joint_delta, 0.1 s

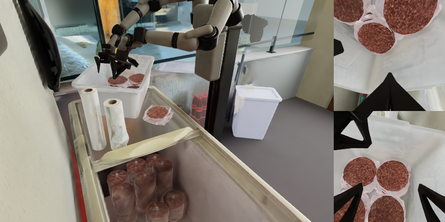R joints -80 24 -97 -54 68 -3 -37, 628 -68 207, 33 64 -70, 93 -35 11, 90. L joints -49 24 -46 -91 -58 -20 -75, 615 26 204, 42 -1 -91, -36 92 -17, 0. Torso joints 709. Base. Camera 800 937 538, -40 -77 -51, -89 46 0

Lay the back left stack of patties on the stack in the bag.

R530484507534487486496499 L507479495528476493519500
